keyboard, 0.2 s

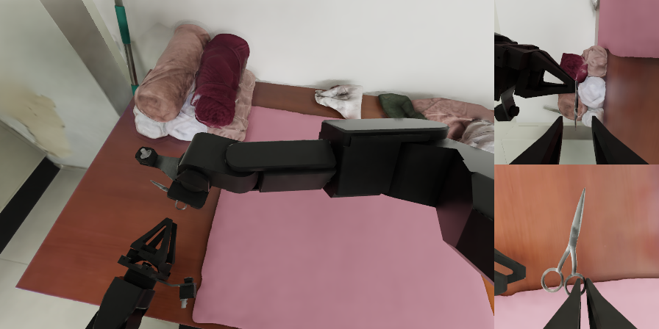R -125 441 193, -36 93 10, 27 0 96, 6. L -157 453 118, 34 0 94, 0 100 0, 30. Base. Camera 567, 0 86 51, 100 -1 0

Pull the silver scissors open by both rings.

R> x6 L> f4 k1 x5
